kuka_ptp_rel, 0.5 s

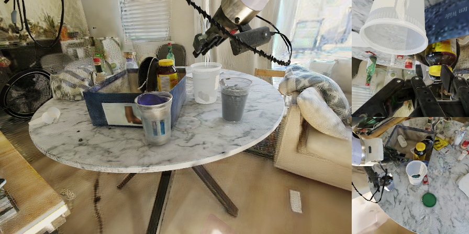R joints -30 61 -28 -51 68 77 -132, 643 -327 195, 25 74 -63, -96 26 -8, 32. Camera 101 -656 286, 68 57 -46, 61 -79 -6

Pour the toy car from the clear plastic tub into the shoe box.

PTP_REL {A1 3.27, A2 0.51, A3 1.31, A4 -5.91, A5 0.25, A6 5.83, A7 -2.97}
GRIP(31.7)
